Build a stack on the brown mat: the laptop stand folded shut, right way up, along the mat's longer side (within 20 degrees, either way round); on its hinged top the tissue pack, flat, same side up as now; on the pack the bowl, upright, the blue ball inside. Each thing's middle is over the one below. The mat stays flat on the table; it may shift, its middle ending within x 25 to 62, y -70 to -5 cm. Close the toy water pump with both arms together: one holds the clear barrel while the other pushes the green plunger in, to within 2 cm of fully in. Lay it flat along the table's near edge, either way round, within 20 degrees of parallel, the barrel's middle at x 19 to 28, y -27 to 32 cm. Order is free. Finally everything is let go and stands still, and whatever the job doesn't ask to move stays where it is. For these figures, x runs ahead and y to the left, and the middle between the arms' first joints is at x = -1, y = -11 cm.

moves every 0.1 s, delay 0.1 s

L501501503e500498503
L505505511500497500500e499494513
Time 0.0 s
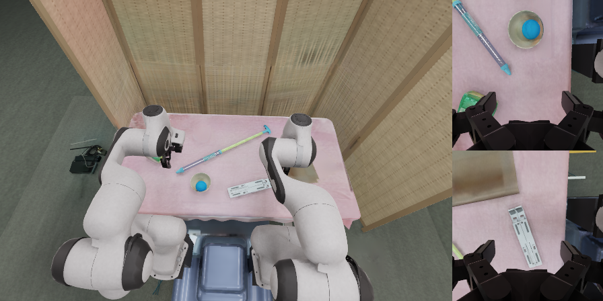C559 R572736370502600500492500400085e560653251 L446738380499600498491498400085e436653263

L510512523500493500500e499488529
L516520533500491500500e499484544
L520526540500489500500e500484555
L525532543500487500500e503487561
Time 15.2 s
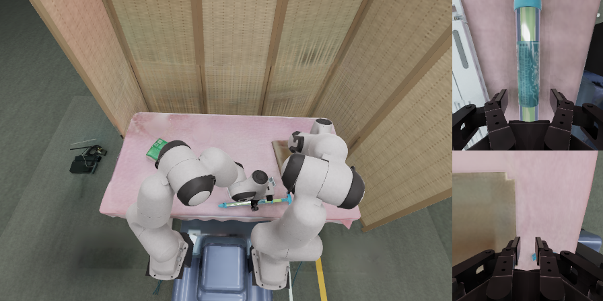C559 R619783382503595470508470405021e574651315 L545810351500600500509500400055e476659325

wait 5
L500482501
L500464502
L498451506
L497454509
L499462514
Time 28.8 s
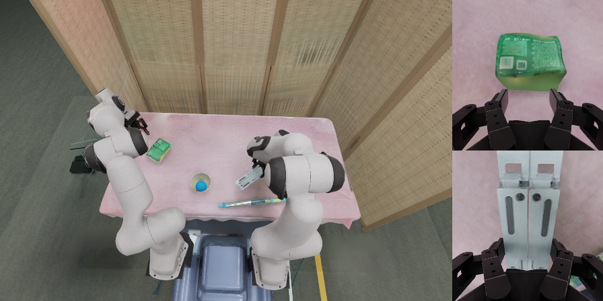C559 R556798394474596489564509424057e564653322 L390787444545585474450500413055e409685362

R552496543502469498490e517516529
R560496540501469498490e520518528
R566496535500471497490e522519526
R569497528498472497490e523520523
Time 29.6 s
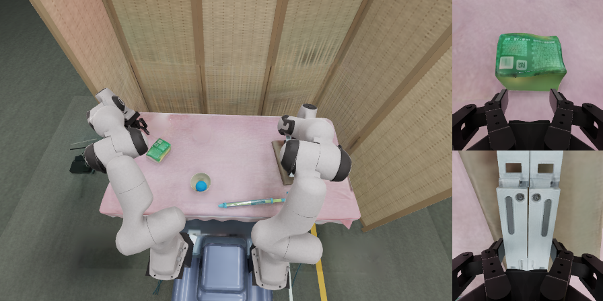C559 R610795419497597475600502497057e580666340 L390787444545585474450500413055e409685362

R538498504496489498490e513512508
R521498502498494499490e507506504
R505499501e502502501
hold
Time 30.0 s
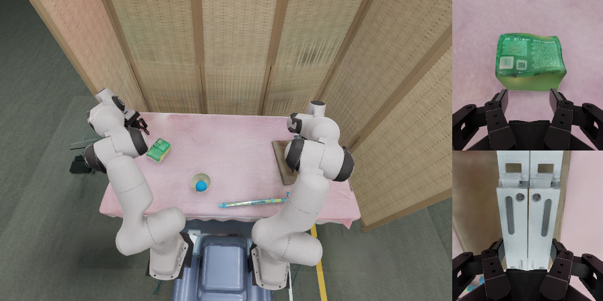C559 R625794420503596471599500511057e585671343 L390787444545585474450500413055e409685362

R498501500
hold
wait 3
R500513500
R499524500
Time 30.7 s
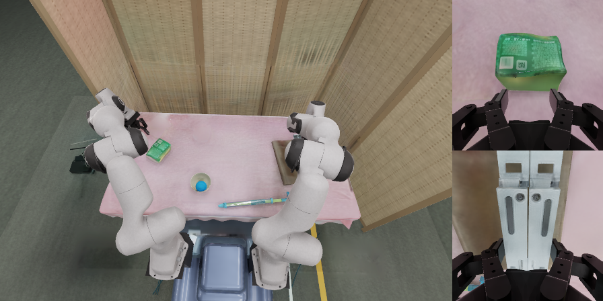C559 R624794419503595470599500511057e585671343 L390787444545585474450500413055e409685362

R500529501
R500515501
R501507501
R501507500
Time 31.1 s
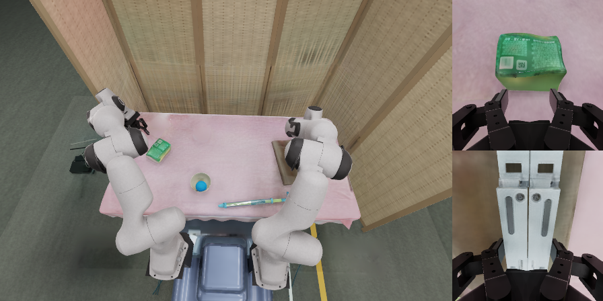C559 R624803419503596471599501511057e587675346 L390787444545585474450500413055e409685362

R500513499
R501512500
R501508501
R501506501
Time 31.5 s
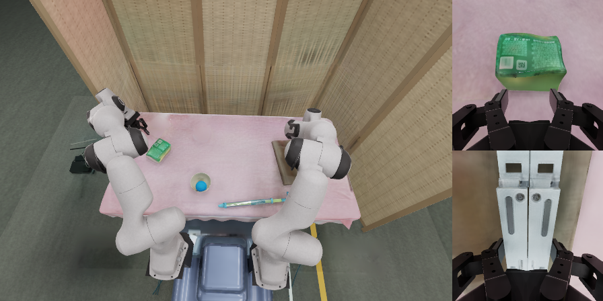C559 R624807419502595470599501511057e587677348 L390787444545585474450500413055e409685362

R501507501
R501508501
R501506501
R501503501
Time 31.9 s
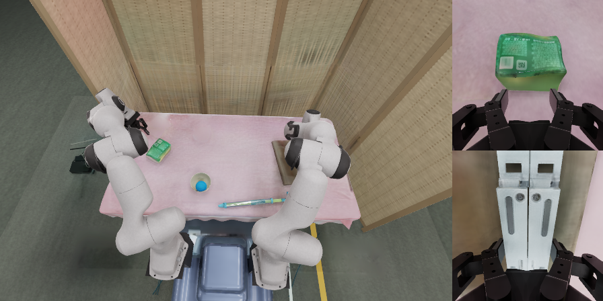C559 R624810419502596470599501511057e587678348 L390787444545585474450500413055e409685362

R502500500
hold
hold
hold
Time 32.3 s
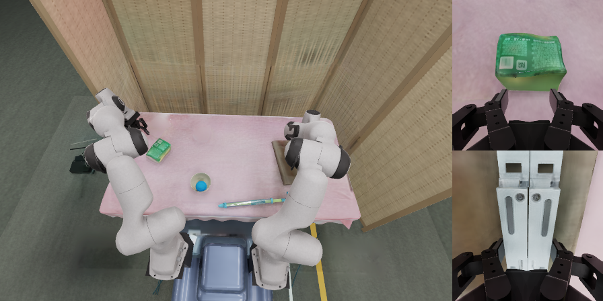C559 R624811419503596470599501511057e588678349 L390787444545585474450500413055e409685362

hold
R500500500500499499528
R500500500500500499528
R499500500500500500528
R500500500500500500521
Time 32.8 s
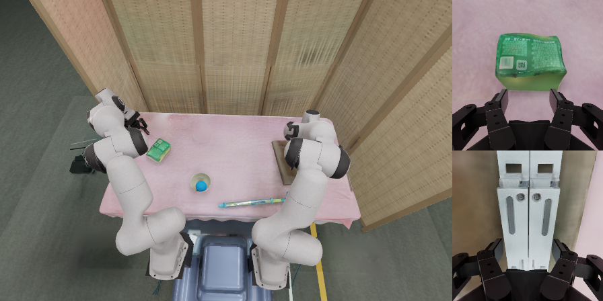C559 R624811419504595470599500511069e587678349 L390787444545585474450500413055e409685362

R500500500500500500512
hold
hold
hold
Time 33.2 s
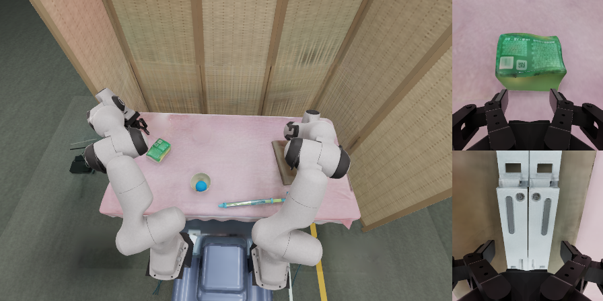C559 R624811419504595470599500511085e587678348 L390787444545585474450500413055e409685362

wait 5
R500484500
R500468500
R499456499
R499459498
R499465498
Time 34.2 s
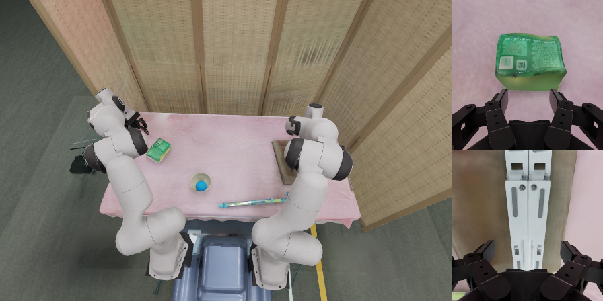C559 R624797420504596471599499511085e585672344 L390787444545585474450500413055e409685362

R500465499
R500478499
R499494500
R499506500
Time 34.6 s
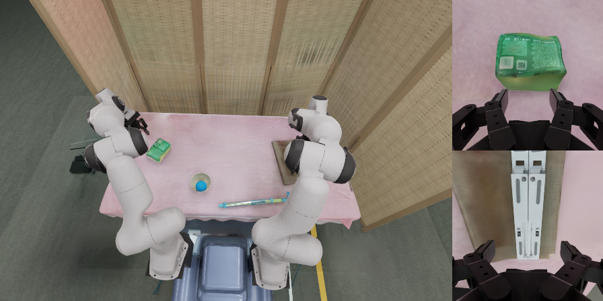C559 R624785419504596471599499511085e583667339 L390787444545585474450500413055e409685362

R500504501
hold
hold
hold
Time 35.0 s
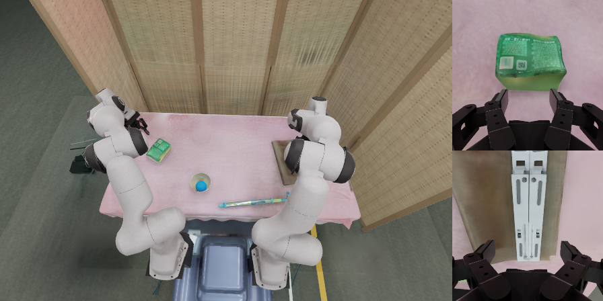C559 R624786419504596471599500511085e584667340 L390787444545585474450500413055e409685362

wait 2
R499500501e500501501
R495501504501501500500e499501502
R488502508502504500500e497501503
R480503513503506500500e494502504
R473503516503507500500e492502505
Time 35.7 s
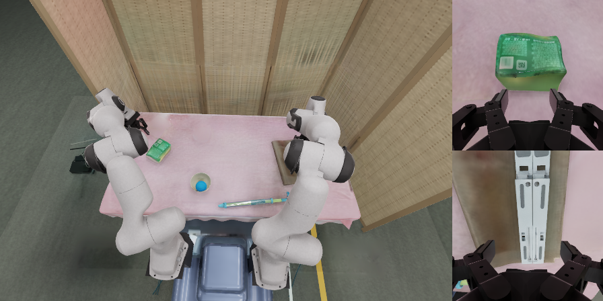C559 R621787422502596472600500507085e583668340 L390787444545585474450500413055e409685362

R468503519504509500500e491503506
R464504520504510501500e489503506
R459505521504512501500e488503506
R453505523505514501500e486503507
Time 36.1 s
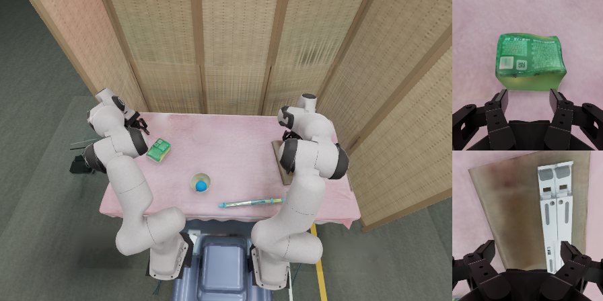C559 R606788430498597477600500493085e579668342 L390787444545585474450500413055e409685362

R448504524505515502500e484503506
R443503522505516503500e482503506
R440503522504517503500e481504506
R437503521503518503500e479504506
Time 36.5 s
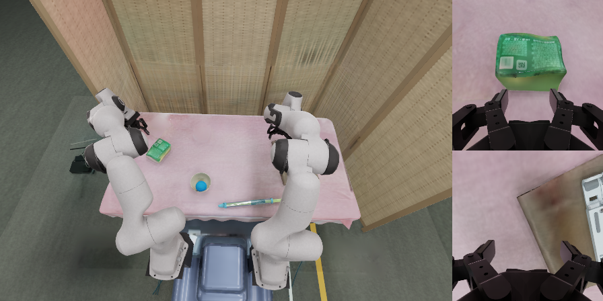C559 R583789440491598485595504470085e572670345 L390787444545585474450500413055e409685362

R433503519503519504500e478505506
R432503517503521504500e477504504
R430502513501521505500e477504503
R427502510500521505500e476505503
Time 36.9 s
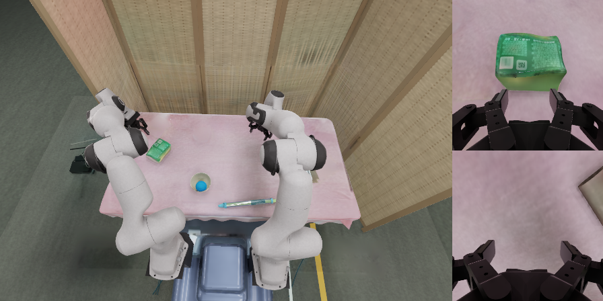C559 R554790448482598493581511443085e563671347 L390787444545585474450500413055e409685362

R426501508499522506500e475505502
R425501504499523506500e474504500
R426500501498523507500e474504499
R428500498496523507500e474504498
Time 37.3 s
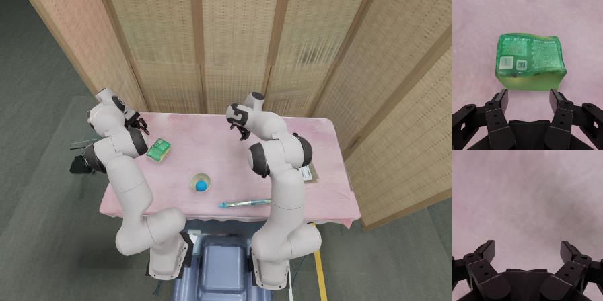C559 R521790451471596499556516419085e553673348 L390787444545585474450500413055e409685362

R429500494495523507500e475505497
R431500492495522507500e474505496
R432499488494522507500e475504494
R435500485492521507500e476505494
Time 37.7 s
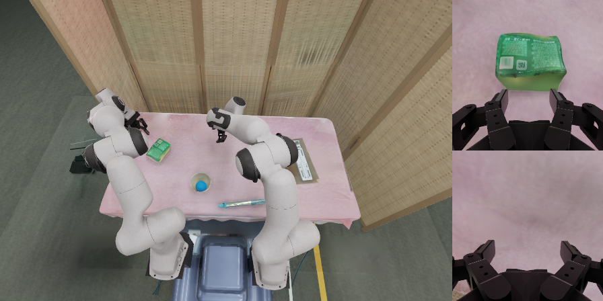C559 R490790448461592503524513404085e542675347 L390787444545585474450500413055e409685362

R439500484492521507500e477505493
R442500483492520507500e477505492
R446500480492519506500e478504491
R449500479491518505500e479504491
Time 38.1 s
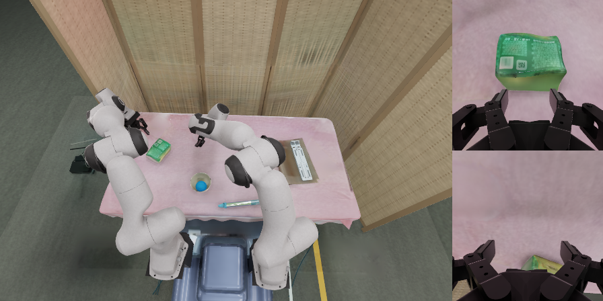C559 R463790441452588504492501400085e532677344 L390787444545585474450500413055e409685362

R454500480491517505500e481504491
R458501480492516505500e482504491
R463501481492515504500e484503491
R467501481492514503500e486503491
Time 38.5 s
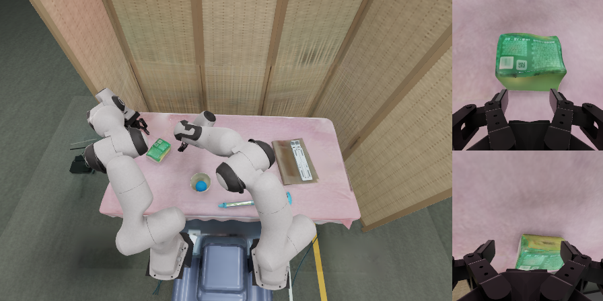C559 R443790432446584505469485406085e525678341 L390787444545585474450500413055e409685362

R471500483493512503500e487503492
R476501485494510503500e489502493
R481501487495508502500e491502494
R486501491497507501500e493502495
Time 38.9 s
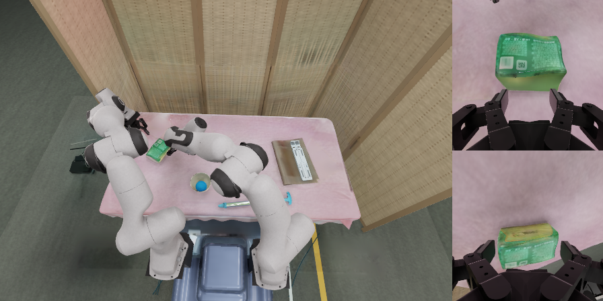C559 R430790424443582505455474415085e520679338 L390787444545585474450500413055e409685362

R490500494498505501500e495501496
R495501496499503501500e497501498
Re499501499
hold
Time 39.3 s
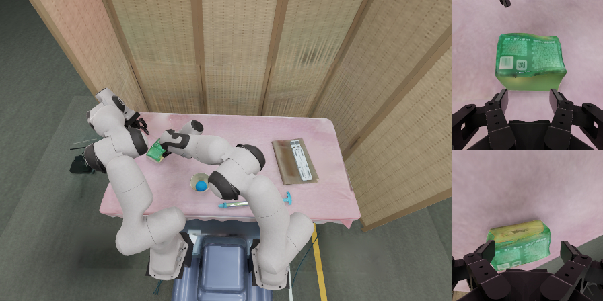C559 R426790421442581505450470419085e518680337 L390787444545585474450500413055e409685362

hold
hold
hold
R499513501500500500460 L501513499500500500505
R498525500500500500460 L502527498500500500505
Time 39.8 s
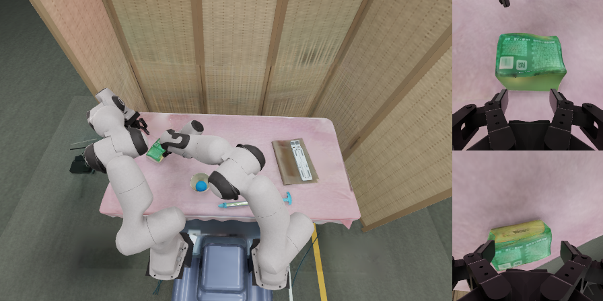C559 R427790421442581506450470419085e518680337 L390787444545585474450500413055e409685362

R497533501500500500460 L502536498
R496530502500501500460 L501533499500499500500
R490522506500501501460 L507523496
R485518509501500501460 L513520492
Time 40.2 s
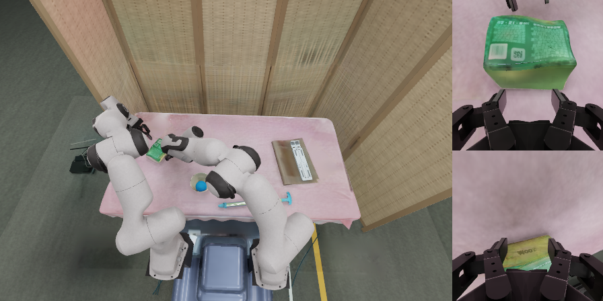C559 R426803421443582506449470419049e515687340 L391801443545585473451499413060e408689364

R487510508501500500465 L512511494
R493503505500500500474 L507502498
R496497503500500500484 L503496499
R497498503500500500493 L504498497
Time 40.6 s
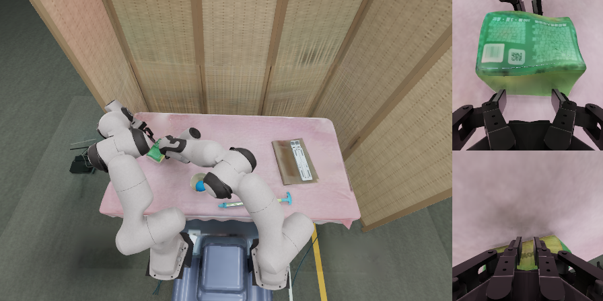C559 R422807424442581506449470419013e512693342 L395805441545585474451499413060e409688364

R497501503 L505500497
R496501502 L504500498
R495501503 L505499498
R495500503 L505499498
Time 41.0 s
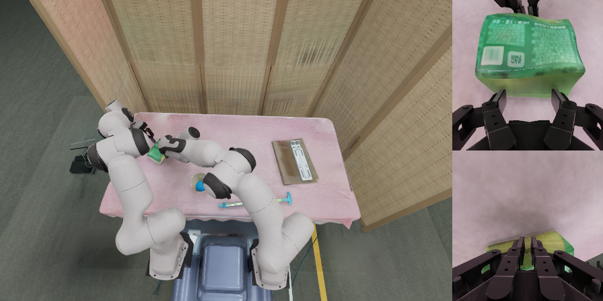C559 R421807425442581506449470419010e512694342 L396805440545585474451499413060e409687363

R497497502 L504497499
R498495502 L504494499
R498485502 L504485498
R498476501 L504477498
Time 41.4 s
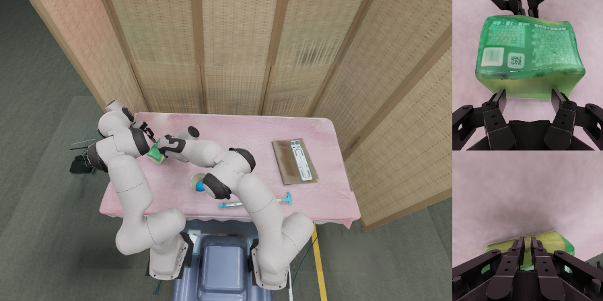C559 R420806425442582506449470419010e512694342 L396803440545586474451500413060e410686363

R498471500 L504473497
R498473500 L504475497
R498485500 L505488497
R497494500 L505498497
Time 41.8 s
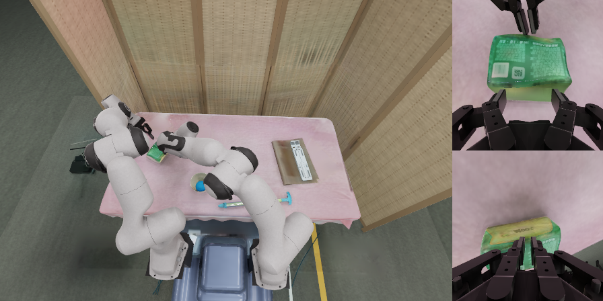C559 R420796425442581506449470419010e513689340 L396793440545585474451499413060e411681360

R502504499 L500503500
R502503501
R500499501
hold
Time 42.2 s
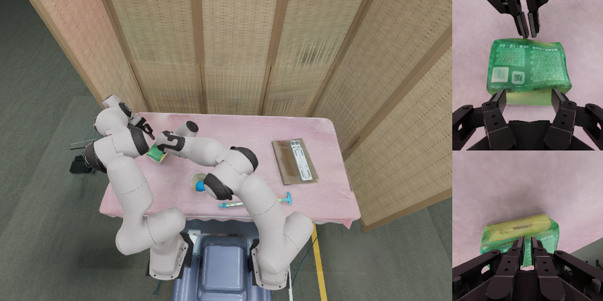C559 R420796425442581506449470419010e513688339 L397793439545585474451499413060e411681360

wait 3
R511502493 L490501506
R523503487 L479503511
R520513489 L482515510
R508520495 L492524504
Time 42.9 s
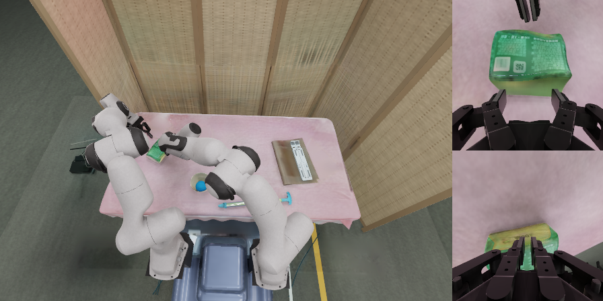C559 R424797423443582506449471419010e515686339 L393793442545586475451500413060e410684361

R498520500 L501520501
R493514504 L505511499
R490506506 L507507496
R490508506 L508510494
